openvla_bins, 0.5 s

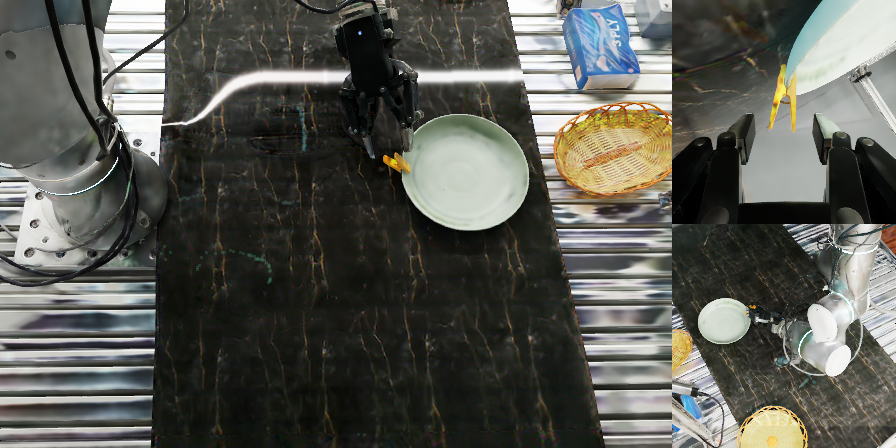R 82 -111 875, 22 96 15, 87 -13 -47, 44. Camera 842, 2 -35 -94

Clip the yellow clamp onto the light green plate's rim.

112 103 97 128 128 128 122
